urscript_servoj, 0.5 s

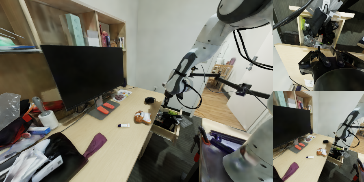R joints -44 31 4 -135 -8 175 -44, 420 -328 47, 12 -8 -99, -21 97 -11, 49. Camera 268 378 520, 49 -74 -45, -82 -57 4
servoj([-0.7631, 0.5447, 0.0753, -2.3523, -0.1342, 3.0534, -0.7669])
rq_move(112)

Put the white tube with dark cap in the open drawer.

servoj([-0.6203, 0.4102, 0.1037, -2.4312, -0.1447, 2.9490, -0.7144])
rq_move(117)
